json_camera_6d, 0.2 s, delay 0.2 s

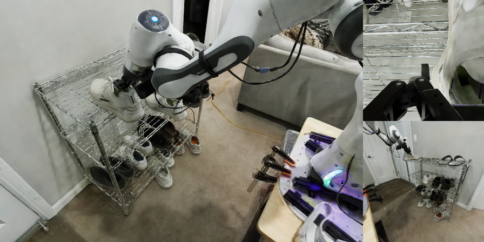R -204 -126 742, -41 31 86, -66 54 -52, 46. Camera 661, 4 -71 -70
{"arm": {"position": [-0.204, -0.126, 0.742], "rotation": [0.624, 0.781, 0.021, -0.662, 0.544, -0.516], "gripper": 0.046}}

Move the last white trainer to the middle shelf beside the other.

{"arm": {"position": [-0.205, -0.127, 0.744], "rotation": [0.631, 0.775, 0.027, -0.652, 0.550, -0.521], "gripper": 0.046}}
